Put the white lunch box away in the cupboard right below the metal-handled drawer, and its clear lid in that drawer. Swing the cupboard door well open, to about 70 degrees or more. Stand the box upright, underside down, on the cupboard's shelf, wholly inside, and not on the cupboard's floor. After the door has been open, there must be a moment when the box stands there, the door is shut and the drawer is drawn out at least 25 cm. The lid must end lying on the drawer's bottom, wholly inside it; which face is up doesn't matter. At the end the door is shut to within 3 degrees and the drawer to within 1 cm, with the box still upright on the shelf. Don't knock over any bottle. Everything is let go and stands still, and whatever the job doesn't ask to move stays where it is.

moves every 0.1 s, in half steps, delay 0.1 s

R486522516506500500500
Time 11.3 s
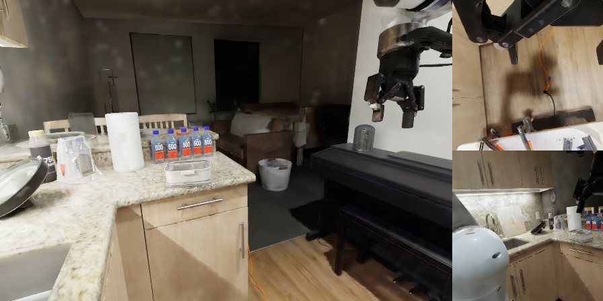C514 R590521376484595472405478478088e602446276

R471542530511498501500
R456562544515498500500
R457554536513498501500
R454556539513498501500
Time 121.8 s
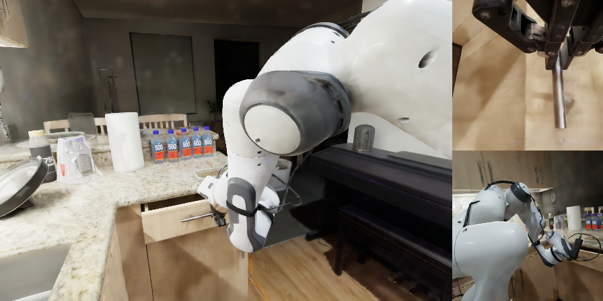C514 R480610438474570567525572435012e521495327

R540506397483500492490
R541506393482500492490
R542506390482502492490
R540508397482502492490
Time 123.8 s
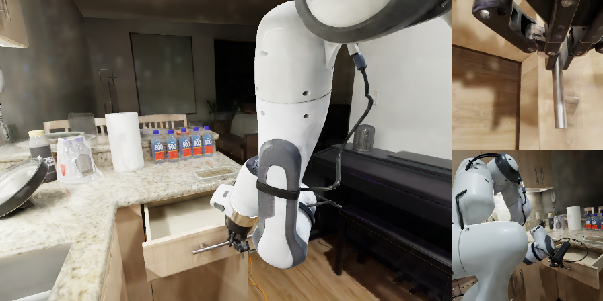C514 R496610397481586547532551420012e532469314

R504508491
R502508493
R502508493
R502508493
R503508495
R503508495
R503508495500502498518
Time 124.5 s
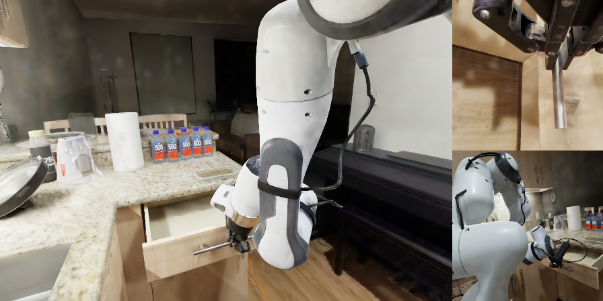C514 R496610397481586547532550420012e533469314

R503508495500502498518
R503508495500502498518
R503504503501504498509
R505498511
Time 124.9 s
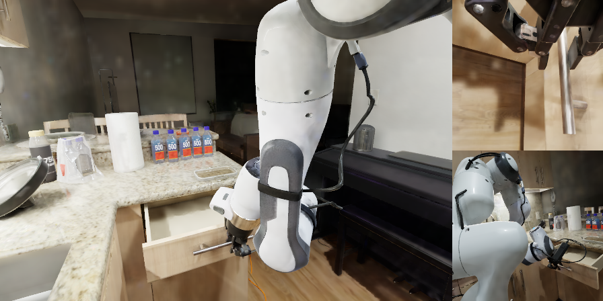C514 R495611394481587545533549419030e532469314

R505498513
R505498513
R505498513
R505498513
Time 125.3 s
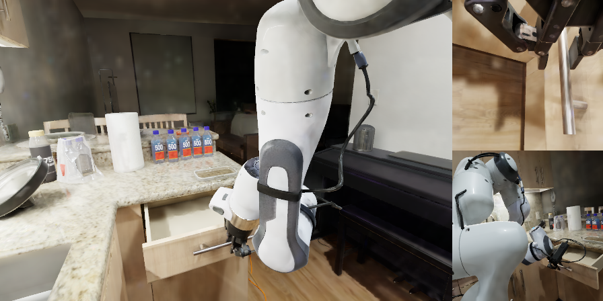C514 R496611394482587545533549419030e532469313

R503498514
R503500512
R500502508
R505472488
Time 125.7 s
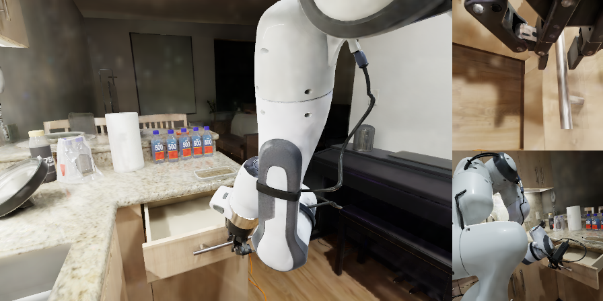C514 R497610395483587546532549419030e532469312

R509440469
R510410466497506505500
R511390464492512508500
R507392486483524515500
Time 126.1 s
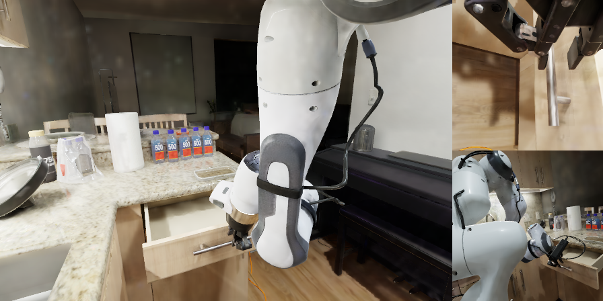C514 R497604395484585549529552420030e534466308

R504402507478530518500
R499416527476536520500
R495424545476538520500
R487430555479540522500
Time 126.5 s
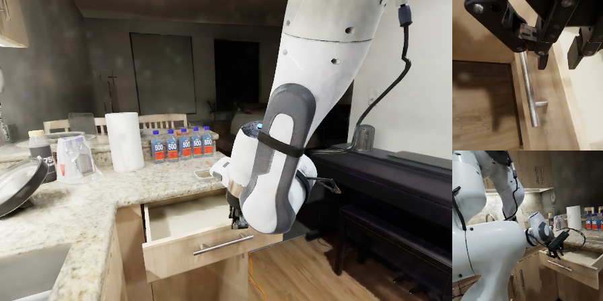C514 R498591398486588545512547413030e546456305

R485436564481542521500
R486442567483544523523
R484446568485544522523
R487452569487544522520
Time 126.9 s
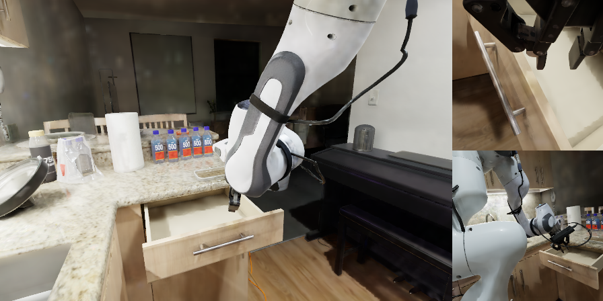C514 R497582408487590541486539409037e552453309

R487454571487542522511
R490458575487542522500
R494460580488544519500
R496462588488544519500
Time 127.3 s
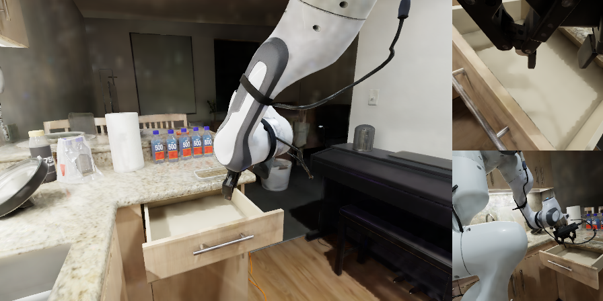C514 R497576417486591539461531413053e553453312

R497466594490544519500
R497474600490544519500
R500478605492542517500
R499486585493532512500
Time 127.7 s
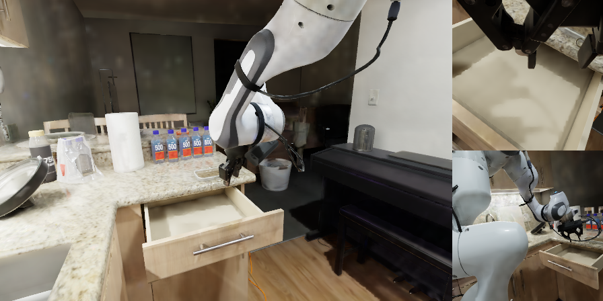C514 R497570429485592537439521423053e552455316

R500490589495528512500
R501492593493528512500
R503492594493526512500
R508494603495524512500
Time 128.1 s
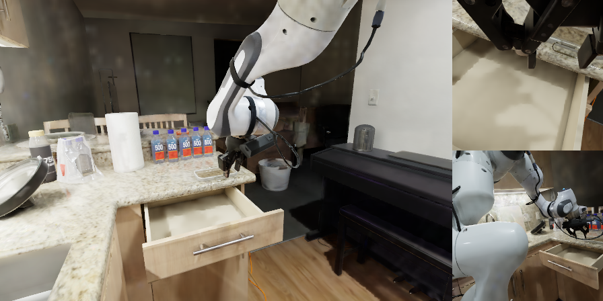C514 R498568440484592536426513434053e549459321

R509494609495524512500
R510496611495522514500
R511498615495522514500
R514500618495520514500
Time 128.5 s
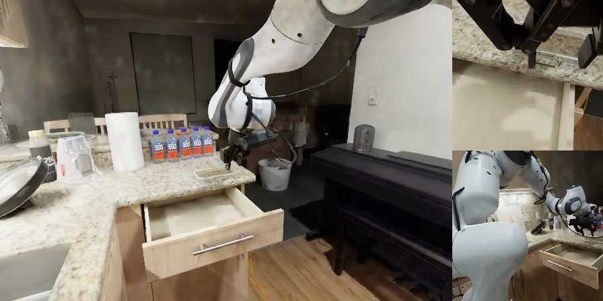C514 R500567453482592535418506443053e546463328

R514502618495520512500
R514502620495520512500
R513502616495518512500
R511502607497516511500
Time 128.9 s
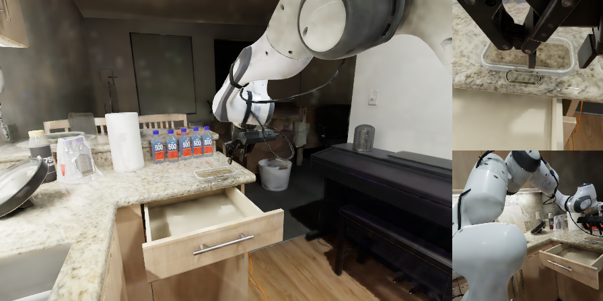C514 R503566467480592534412499453053e545470336

R508504587498512509500
R507504575498510509500
R504502565498508507500
R505500559498506507500
